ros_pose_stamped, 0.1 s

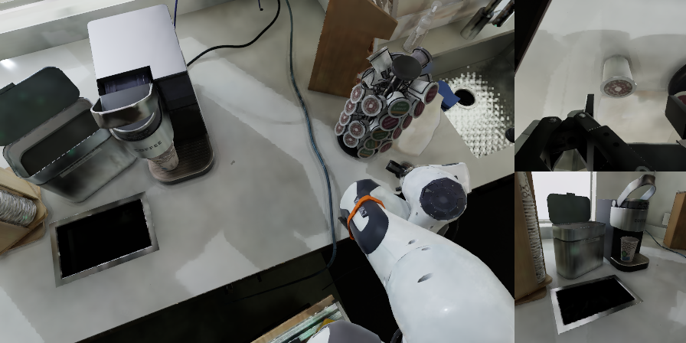R 284 -545 107, 24 -48 -84, 90 44 0, 70. Camera 226 -51 860, 32 -17 -93, -47 -88 0
pose: {position: {x: 0.2835, y: -0.5455, z: 0.1074}, orientation: {x: 0.509, y: 0.814, z: -0.147, w: 0.239}}
gripper: {position: 0.0698}

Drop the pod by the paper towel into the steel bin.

pose: {position: {x: 0.2899, y: -0.5627, z: 0.1035}, orientation: {x: 0.499, y: 0.821, z: -0.143, w: 0.237}}
gripper: {position: 0.0700}
